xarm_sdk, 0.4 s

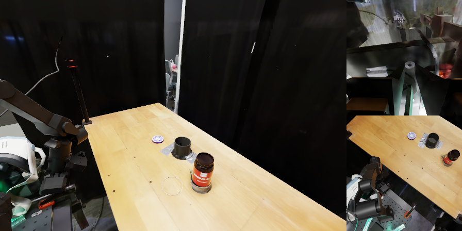R 85 195 -1, -32 1 -95, -9 -100 2, 16. Camera 248 -321 485, 49 74 -46, 85 -53 4
arm.set_servo_cartesian([84.8, 194.7, -1.3, 178.8, 18.8, -5.7])
arm.set_gripper_position(160)

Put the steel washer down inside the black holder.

arm.set_servo_cartesian([89.3, 191.5, 14.7, 178.3, 18.8, -6.1])
arm.set_gripper_position(128)
